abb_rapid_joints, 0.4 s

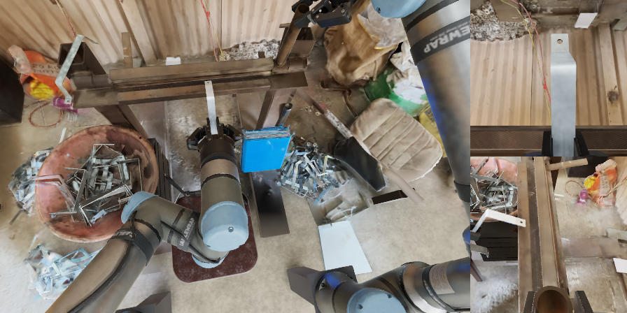R joints -80 -105 -59 -88 126 -73, 633 -195 946, 16 64 -75, 99 -8 14, 31. L joints -121 -95 -122 6 115 165, 513 3 751, 88 -2 -48, 2 100 -1, 18. Camera 228 23 1286, 33 -11 -94, -16 -99 6
T_ROB_R: MoveAbsJ [-80.1,-104.7,-59.0,-88.4,126.0,-72.6], vmax, fine, tool0;
T_ROB_R: g_MoveTo 31.2;
T_ROB_L: MoveAbsJ [-120.6,-94.7,-121.9,6.5,114.9,165.0], vmax, fine, tool0;
T_ROB_L: g_MoveTo 17.9;

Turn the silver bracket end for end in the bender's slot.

T_ROB_R: g_MoveTo 31.5;
T_ROB_L: MoveAbsJ [-121.2,-100.9,-124.0,21.6,117.0,168.1], vmax, fine, tool0;
T_ROB_L: g_MoveTo 0.3;
